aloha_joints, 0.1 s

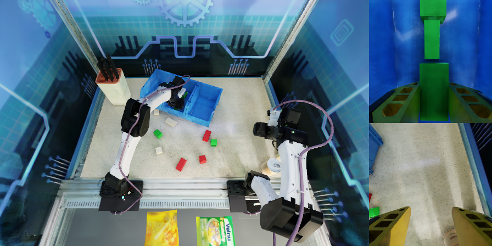R joints -20 53 47 -51 -5 -7, 235 -373 175, 55 -10 -83, -20 -98 -1, 61. L joints -28 141 117 -47 -1 -6, 487 46 25, 30 -13 -94, -39 -92 0, 31. Camera -113 2 847, 50 0 -87, 0 -100 0
[-0.488, 2.458, 2.049, -0.818, -0.026, -0.100, 0.32, -0.341, 0.920, 0.828, -0.882, -0.087, -0.115, 0.63]

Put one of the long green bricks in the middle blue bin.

[-0.488, 2.458, 2.049, -0.818, -0.026, -0.100, 0.48, -0.341, 0.920, 0.828, -0.882, -0.087, -0.115, 0.62]
